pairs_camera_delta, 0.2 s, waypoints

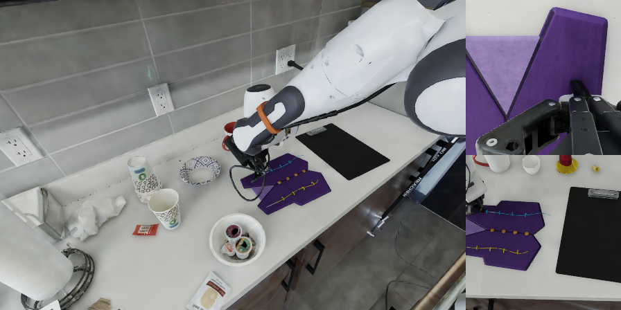R 93 72 847, 6 76 65, -45 -56 70, 1. Camera 631, -6 -76 -65

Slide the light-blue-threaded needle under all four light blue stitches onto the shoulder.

position x=-14 y=+5 z=-5 rotation rx=+0.1 ry=+0.0 rz=-0.1 grip=-1
